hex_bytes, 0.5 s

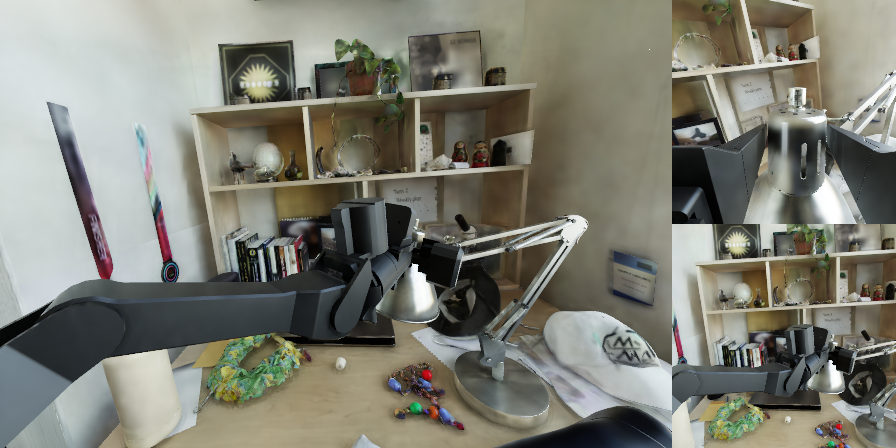R 130 120 426, 56 -6 82, 82 17 -55, 51. Camera 480, -1 19 98, 100 7 0

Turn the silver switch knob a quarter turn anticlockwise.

80F8347BB8657E8800700
